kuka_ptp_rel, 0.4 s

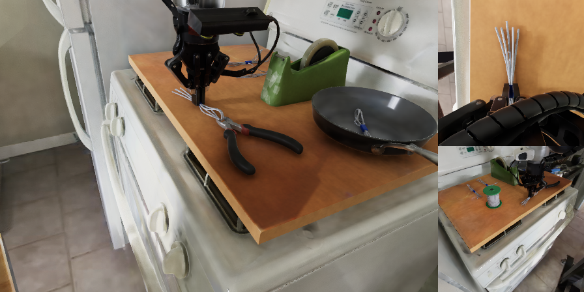R joints 23 -3 -15 -130 -2 127 -76, 504 73 81, -1 -1 -100, 100 -10 -1, 8. Camera 175 -368 336, 55 62 -56, 77 -64 5

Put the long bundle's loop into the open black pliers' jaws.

PTP_REL {A1 -0.13, A2 -0.02, A3 0.15, A4 -0.03, A5 0.00, A6 0.03, A7 0.03}
GRIP(0.1)
